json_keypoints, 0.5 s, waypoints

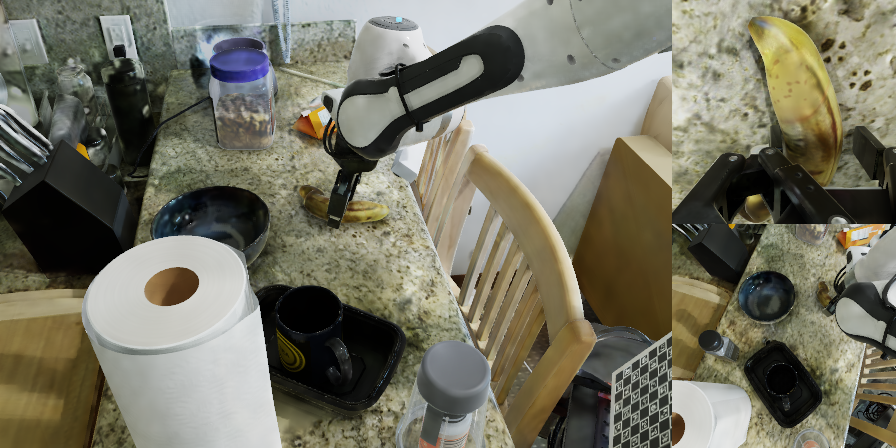R 631 -128 18, 20 4 -98, -14 99 1, 57. Camera 321 582 628, 31 -71 -63, -91 -41 0
{"arm": {"points": [606.1, -132.8, 135.4, 636.0, -166.6, 17.6, 625.2, -89.8, 18.3]}}

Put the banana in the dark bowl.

{"arm": {"points": [616.8, -129.5, 150.3, 644.2, -152.8, 32.8, 635.2, -100.3, 32.4]}}
